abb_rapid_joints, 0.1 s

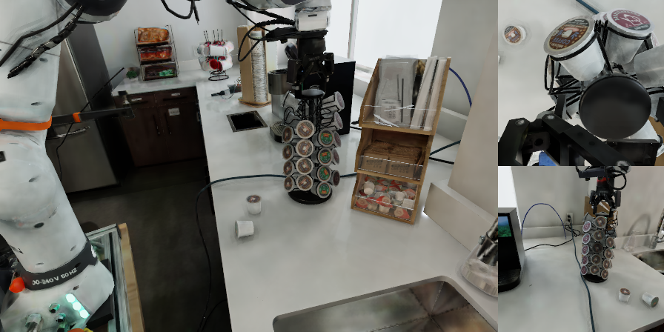R joints 16 24 -11 -80 4 104 87, 679 88 330, -1 0 -100, 99 13 -1, 88. Camera 196 -556 561, 34 80 -49, 90 -44 -9
MoveAbsJ [16.2,24.4,-11.1,-79.8,3.9,103.7,87.3], vmax, fine, tool0;
g_MoveTo 88.2;

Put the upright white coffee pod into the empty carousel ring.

MoveAbsJ [16.2,23.7,-11.0,-80.5,3.8,104.5,86.8], vmax, fine, tool0;
g_MoveTo 88.0;
